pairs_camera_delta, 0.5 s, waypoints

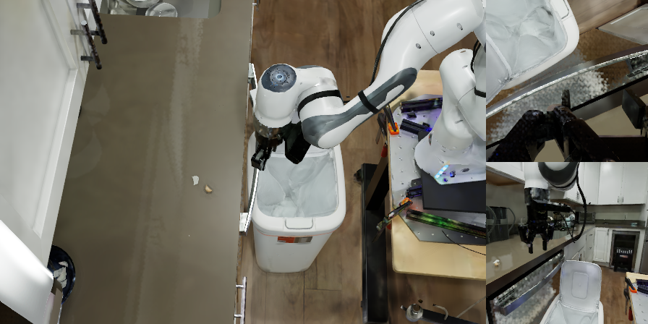R 61 -11 1508, -3 47 88, -48 77 -42, 57. Camera 1403, 1 -45 -89

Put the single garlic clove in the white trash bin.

position x=-146 y=+51 z=-34 rotation rx=+0.3 ry=+10.6 rz=+16.9 grip=+1
